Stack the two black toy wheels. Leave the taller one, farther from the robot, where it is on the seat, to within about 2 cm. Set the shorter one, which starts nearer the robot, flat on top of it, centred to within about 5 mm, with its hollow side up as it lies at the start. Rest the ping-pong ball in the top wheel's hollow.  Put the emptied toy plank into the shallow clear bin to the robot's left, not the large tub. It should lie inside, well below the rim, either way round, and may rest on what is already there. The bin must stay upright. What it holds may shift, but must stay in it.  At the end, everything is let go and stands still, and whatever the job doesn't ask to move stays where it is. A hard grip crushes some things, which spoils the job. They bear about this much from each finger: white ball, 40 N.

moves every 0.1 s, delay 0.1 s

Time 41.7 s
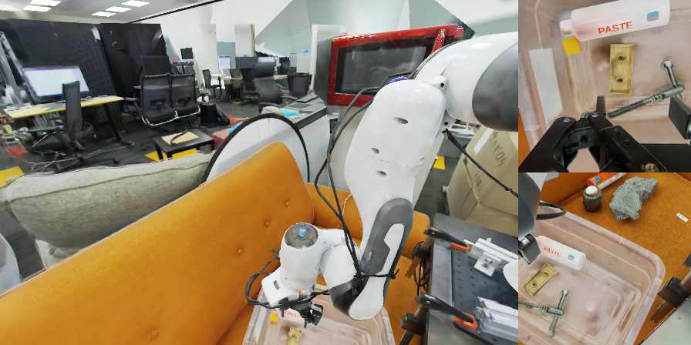C529 R521672332500600501590500457062e580511331

done
